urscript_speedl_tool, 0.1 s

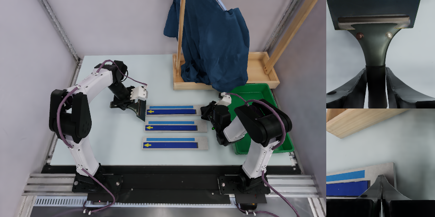R 189 830 495, -17 34 92, 88 48 -2, 0. L -200 772 478, 29 96 -1, 0 -1 -100, 28. Camera 858, -2 86 51, 100 2 0

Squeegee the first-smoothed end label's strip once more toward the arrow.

speedl(in_tool([0.000, 0.000, 0.000, 0.00, 0.00, 0.00]), a=5) # right
rq_move(255) # right
speedl(in_tool([0.001, -0.004, -0.003, 0.00, 0.00, 0.00]), a=5) # left
rq_move(255) # left
